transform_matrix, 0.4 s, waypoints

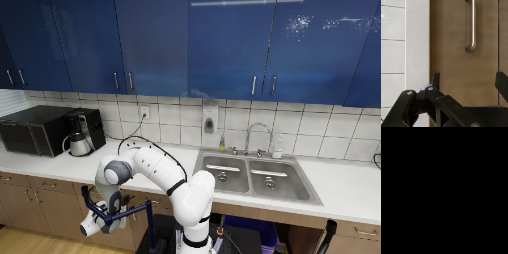R 288 474 110, 91 -32 -26, -28 -2 -96, 74. Camera -556 -90 1069, 90 18 -40, 20 -98 0
matrix: -0.300 -0.285 0.911 0.288 -0.948 -0.021 -0.319 0.474 0.110 -0.958 -0.263 0.110; gripper: 0.074

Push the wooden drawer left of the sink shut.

matrix: -0.302 -0.380 0.874 0.244 -0.944 -0.012 -0.331 0.455 0.136 -0.925 -0.356 0.197; gripper: 0.087
